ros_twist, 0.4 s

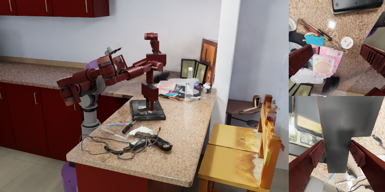R 453 -113 92, 1 0 -100, 73 -68 1, 49. L 358 320 217, 0 0 -100, -94 -35 0, 92. Camera 983 -1678 778, -32 88 -34, 94 34 0

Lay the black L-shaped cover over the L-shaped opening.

right_twist: {linear: {x: -0.102, y: 0.093, z: -0.004}, angular: {x: -0.01, y: 0.00, z: 1.43}}
right_gripper: {position: 0.007}
left_twist: {linear: {x: 0.003, y: 0.000, z: 0.000}, angular: {x: 0.00, y: 0.01, z: 0.00}}
left_gripper: {position: 0.092}
